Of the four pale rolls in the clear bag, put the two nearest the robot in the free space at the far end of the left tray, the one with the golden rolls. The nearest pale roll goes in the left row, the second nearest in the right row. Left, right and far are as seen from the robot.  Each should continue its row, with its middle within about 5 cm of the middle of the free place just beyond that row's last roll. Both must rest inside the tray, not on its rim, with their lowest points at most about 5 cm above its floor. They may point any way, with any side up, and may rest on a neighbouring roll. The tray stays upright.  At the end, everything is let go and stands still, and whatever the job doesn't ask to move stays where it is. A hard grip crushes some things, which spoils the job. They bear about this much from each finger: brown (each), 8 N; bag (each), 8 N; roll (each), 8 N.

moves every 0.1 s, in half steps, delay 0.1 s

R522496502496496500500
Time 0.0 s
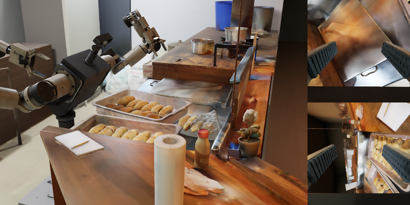C519 R386584602588534467467594510076e292605596 L514614817551584483425535444076e489597864

R546492504494494500500
R570490506490492502500
R592486507484488502500
R603486507484486502500
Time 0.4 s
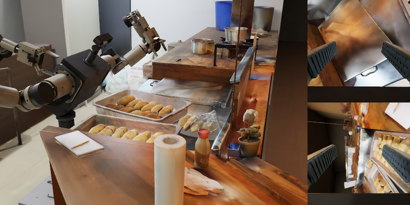C519 R401581604591531471468595499076e295599595 L514614817551584483425535444076e489597864

R610486508484486502500
R610486508482486502500
R610486510482486502500e535434519
R612486510482486502500e541430523
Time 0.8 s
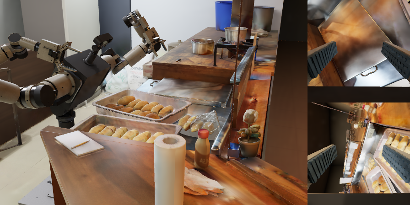C519 R426576606594527478469593483076e304587596 L514614817551584483425535444076e489597864

R613484505481486501500
R612492510482486502500
R611496512480484503500
R609512519475480503500
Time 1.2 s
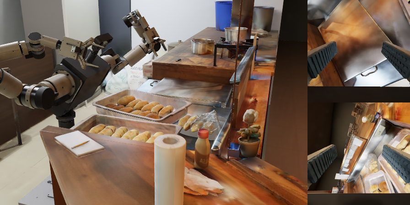C519 R451572609596524486472589465076e317573599 L514614817551584483425535444076e489597864

R608528526473478502500
R599546536470476500500e569462515
R585564541469476503500e573478496
R572578544469476503500
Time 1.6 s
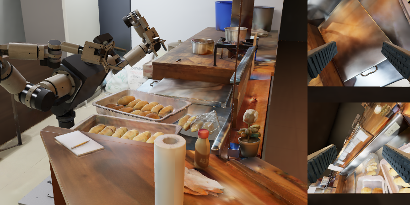C519 R473581617597522499481578440076e334567597 L514614817551584483425535444076e489597864

R561588550471474502500
R555592552471474502500
R555594552468474501500
R553594551471474502500
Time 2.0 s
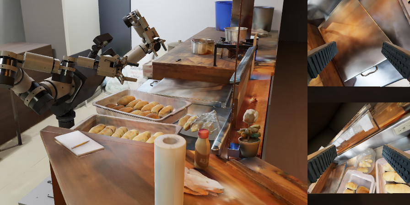C519 R484597627597523511494562422076e351572587 L514614817551584483425535444076e489597864

R551594551471474502500
R554596553469472503500
R552594553469472503500
R554590553470474500500
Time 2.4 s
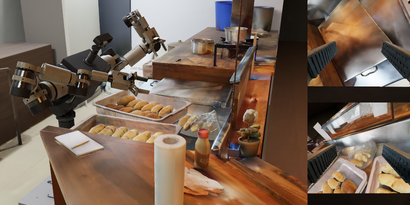C519 R496617639593528525511542410076e371581581 L514614817551584483425535444076e489597864

R558590553470476500500
R562586554471476502500
R565582555473476502500
R568576552474478499500
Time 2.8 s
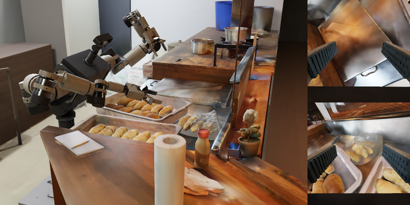C519 R511638652586536536531517407076e393592585 L514614817551584483425535444076e489597864

R573576552475480501500
R572560546481484501500
R571548542485486501500
R554536531489490500500
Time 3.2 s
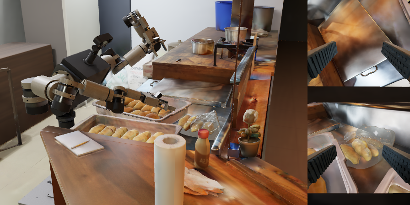C519 R526650660581542540542504409076e408600592 L514614817551584483425535444076e489597864

R536522523493494498500
R517512511
R503504503
hold
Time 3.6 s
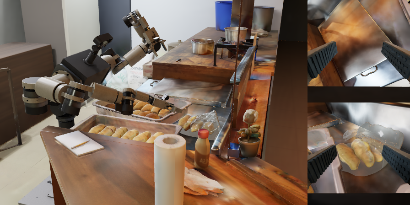C519 R532654664580544541546500411076e415606598 L514614817551584483425535444076e489597864

hold
hold
R521506505510500503495
R542512510518502504495
R561520514525504505495
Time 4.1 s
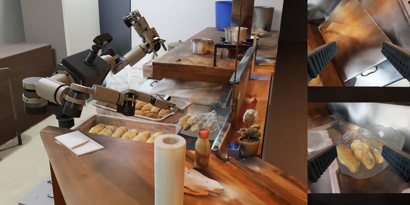C519 R537655665580542543545506411073e418611600 L514614817551584483425535444076e489597864

R573524518530506506495
R565524519527506505495
R549522518518502504495
R536522517510500503495
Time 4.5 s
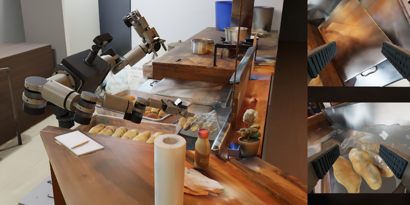C519 R551660668580536548541526413067e425622610 L514614817551584483425535444076e489597864

R527526516503500501495
R523526515500500500495
R521524516
R512512508
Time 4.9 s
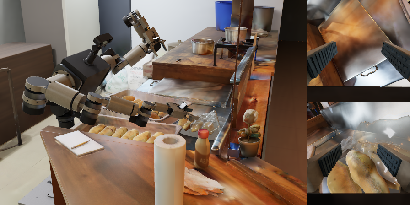C519 R557665671580535549541527413062e429626620 L514614817551584483425535444076e489597864

R501502504e502492512
Re500490506
hold
hold
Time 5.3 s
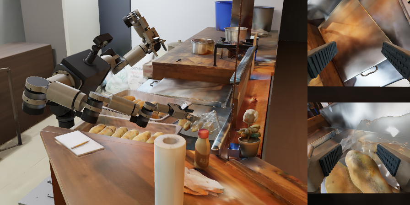C519 R557665672580536549541527413061e430626624 L514614817551584483425535444076e489597864

hold
hold
hold
hold
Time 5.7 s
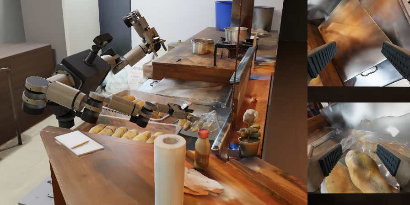C519 R557665672580536549541527413061e430626624 L514614817551584483425535444076e489597864

hold
R500508500
R500516500
R498514501
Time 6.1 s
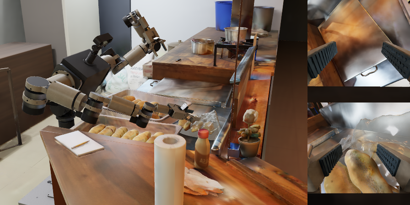C519 R557667672580536549541527413061e430627623 L514614817551584483425535444076e489597864

R496510501
R492504503500496500500
R488498507500490500500e501486508
R486494507498490501500e501478515
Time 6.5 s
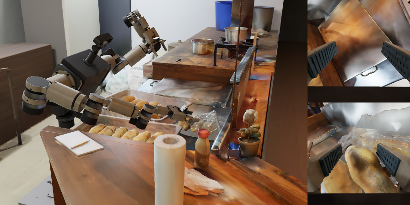C519 R555668673578535552545528415061e430627623 L514614817551584483425535444076e489597864

R486492507494490502500
R487492505496492501495
R488492502496494501495
R485494501494492502495
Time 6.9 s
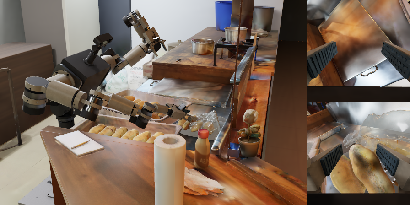C519 R552666674574538556549526417059e430624624 L514614817551584483425535444076e489597864

R484494504494492502495
R489504500496496501495
R497514497496500501495
R499518498497502503495
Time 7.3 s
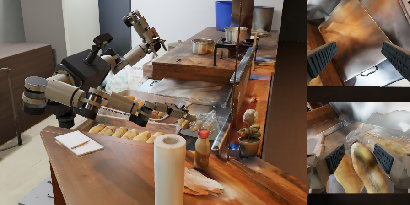C519 R550667674571541557552523418052e430622624 L514614817551584483425535444076e489597864

R499518498500502504495
R501516497499500503495
R499516498500500500495
R497516499500500500495
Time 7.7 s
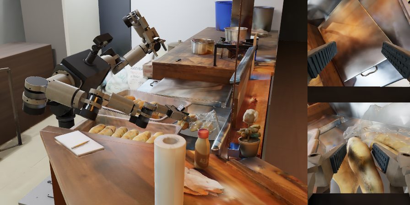C519 R550670673571543556552523417047e430623625 L514614817551584483425535444076e489597864

R497512499500500500495
R500506500500500500495
R500502500500500500495
R500502500500500500495
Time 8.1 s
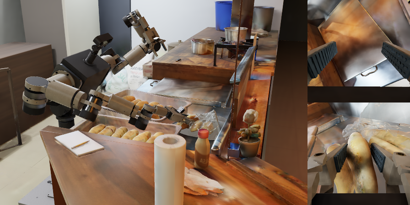C519 R550672673571543556552523417041e430625624 L514614817551584483425535444076e489597864

R500500500500500500495
R501500502500500500495
R501500502500500500495
R500500500501500502495
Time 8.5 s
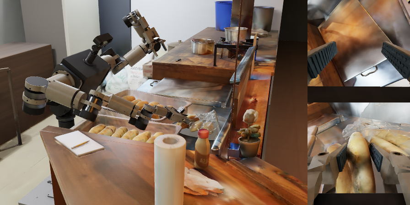C519 R550672673571543556552523417037e430625624 L514614817551584483425535444076e489597864

R500500500500500500495
R500500500500500500495
R500500500500500500508
hold
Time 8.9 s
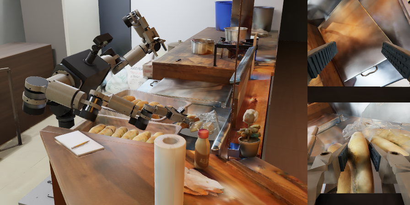C519 R550672673571543556551523417034e430625624 L514614817551584483425535444076e489597864

hold
hold
hold
hold
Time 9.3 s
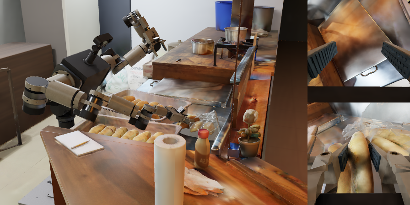C519 R550672673571543556552523417034e430625624 L514614817551584483425535444076e489597864

hold
R499500498500500500507
R501502497
R505502496
R507502495500502500500
R511500494500506500500
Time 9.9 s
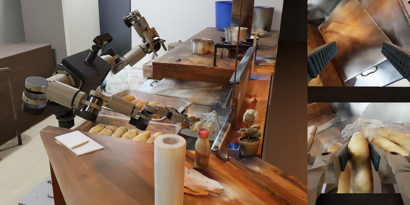C519 R551672672571542556551523417033e430626625 L514614817551584483425535444076e489597864

R511500494501508502500
R509500495
R508500493500504500500
R505502496e499496496
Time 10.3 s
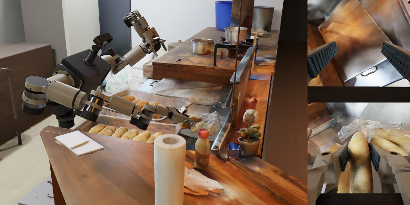C519 R553672671574543552547523415033e431626627 L514614817551584483425535444076e489597864

hold
hold
hold
hold
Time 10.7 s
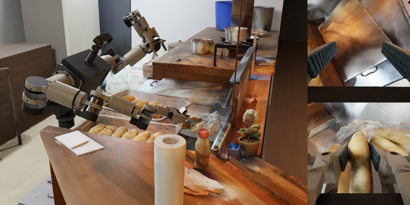C519 R553672671574543552547523415033e430626627 L514614817551584483425535444076e489597864

R500498500
R500496500
R500494500
R500494500
R500490500
R500488500
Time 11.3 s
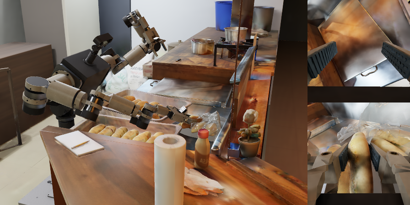C519 R553671671574543552547523415033e430624626 L514614817551584483425535444076e489597864

R498472501
R496456500
R489432500494498502500
R482416502489496504500
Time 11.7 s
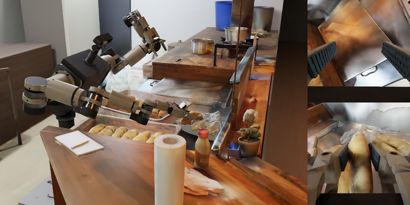C519 R552661671573544552547523415033e429616625 L514614817551584483425535444076e489597864

R463414505484494504500
R446416509485494506500
R420448515487494505500
R402482517489494504500
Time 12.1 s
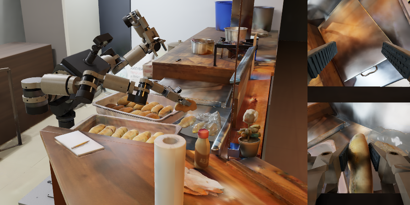C519 R539646674569553550550515415033e421597621 L514614817551584483425535444076e489597864

R396490519491494503500
R396492519491496503500
R408512517492496503500e449450476
R422532514494498502500e466476472
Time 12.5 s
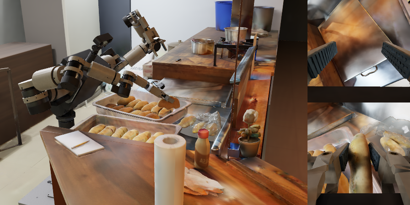C519 R517647678566558548553511416033e410583612 L514614817551584483425535444076e489597864

R446538509
R472534506
R489520504
R496504501
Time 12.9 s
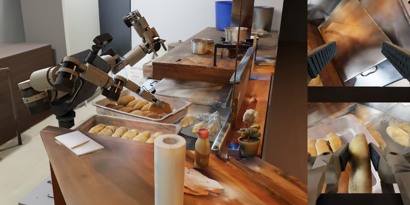C519 R509654679565559548552510415033e407583608 L514614817551584483425535444076e489597864

hold
hold
hold
R499522498499498498500
R499548496499496498500
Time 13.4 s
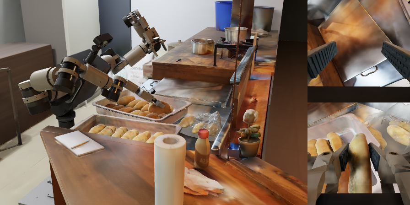C519 R509656679565559548553509416033e408585606 L514614817551584483425535444076e489597864

R499552496500496500500
R499550496
R497542499
R497536499
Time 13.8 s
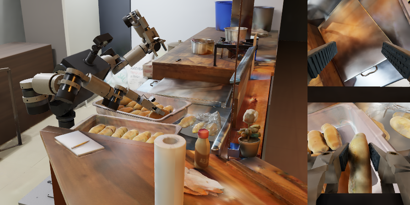C519 R509666678565559549555509417033e411594601 L514614817551584483425535444076e489597864

R500518500500498500517
R498504501500498500517
R500500500500500500512
hold
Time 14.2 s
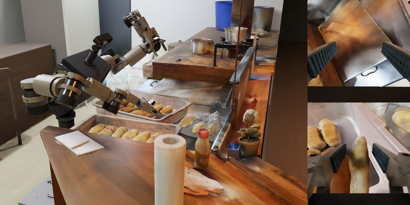C519 R509669678564559549555509417048e412597600 L514614817551584483425535444076e489597864

hold
hold
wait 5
R502480499499500498517
R503462497497498499517
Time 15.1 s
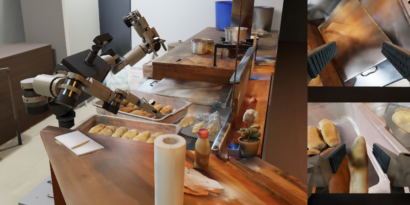C519 R509667678565558549555509417054e412595601 L514614817551584483425535444076e489597864

R528460483490490495512
R551462471483484489500
R569480462479480484500
R580496456477478483500
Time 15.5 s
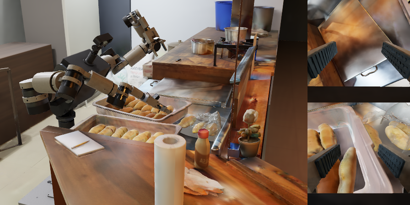C519 R519660673563560550565495424066e414593607 L514614817551584483425535444076e489597864

R581502453477478485500
R581502455477478485500
R567522462481482488500
R552544472486486490500
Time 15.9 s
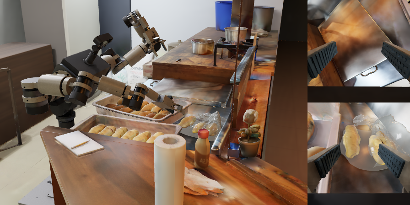C519 R534661664561561550574478437066e422602615 L514614817551584483425535444076e489597864

R532544484492492495500
R516538492495496498500
R509520497
R503506501
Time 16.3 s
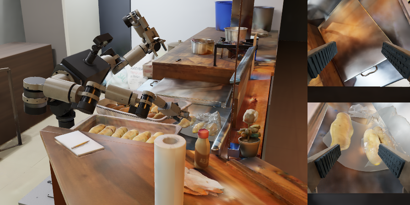C519 R541669660561562550577471443066e428614622 L514614817551584483425535444076e489597864

hold
hold
hold
R498520501500502500500
R499538503501504502500
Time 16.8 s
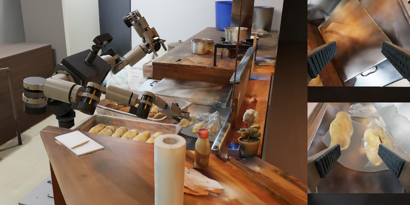C519 R541671661561562549576471442066e428615622 L514614817551584483425535444076e489597864

R497540503
R496538506498502501500
R492528512
R487518516500498500500
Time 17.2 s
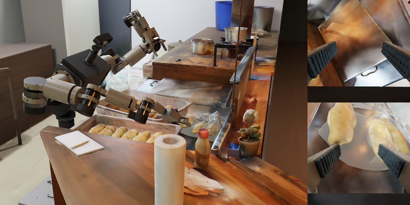C519 R540679662562563548575471441066e428617620 L514614817551584483425535444076e489597864

R498510511500498500496
R509504507
R515500499500500500487
R516498492500502500489
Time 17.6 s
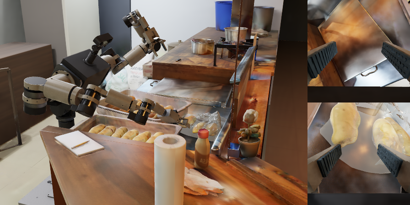C519 R541680663561563548576471442060e428618620 L514614817551584483425535444076e489597864

R503496497506500498493
R489494504509498497500
R488492509513496495500
R491492516516494496500
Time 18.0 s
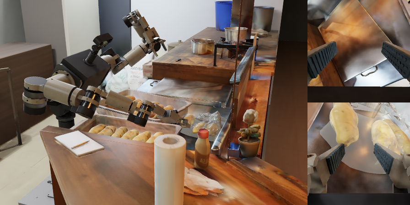C519 R540678664562558553576473441053e428619619 L514614817551584483425535444076e489597864

R494494517516496496500
R494494517513496495500
R496498508508498497500
hold
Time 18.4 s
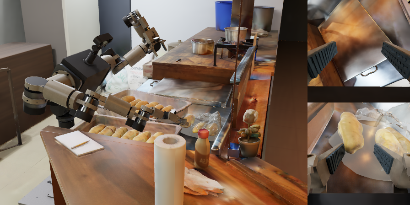C519 R539677667562551560577476441053e427622615 L514614817551584483425535444076e489597864

hold
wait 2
R502504510
R505506519503498501500
R507506525
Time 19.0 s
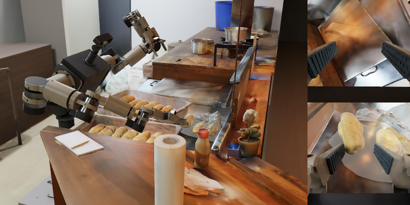C519 R540678669561550561577477441053e428623617 L514614817551584483425535444076e489597864

R512508526
R511508524
R511510524
R505506513500500500495
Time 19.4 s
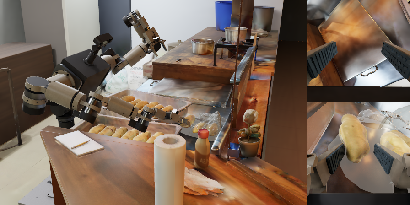C519 R542679674561550561578477441053e430626623 L514614817551584483425535444076e489597864

R500502504500500500495
R500500500500500500495
R500500500500500500495
R500500500500500500495
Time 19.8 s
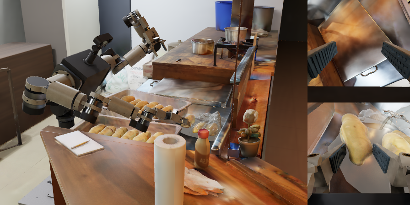C519 R542680675561550561578477441047e430627624 L514614817551584483425535444076e489597864

R500500500500500500495
R500500500500500500495
R500500500500500500495
R500500500500500500495
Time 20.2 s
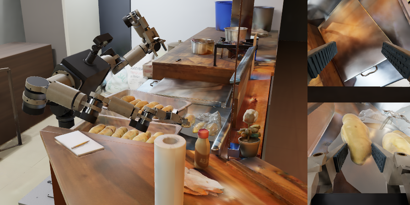C519 R542680675561550561578477441042e430627624 L514614817551584483425535444076e489597864

R500500500500500500495
R500500500500500500495
R500500500500500500508
hold
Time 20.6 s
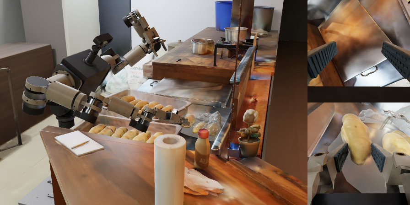C519 R542680675561550561578477441041e430627624 L514614817551584483425535444076e489597864

hold
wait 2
R501498497
R500498496498502501500
R499498492497504503500
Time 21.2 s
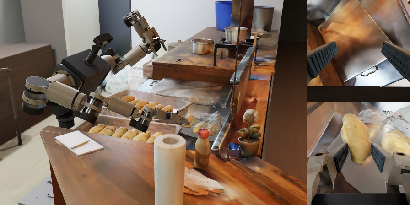C519 R542680675561551561577477441042e430626624 L514614817551584483425535444076e489597864

R499496485499506503500
R499496481496506501500
R496496478495506504500
R496498478497508503500
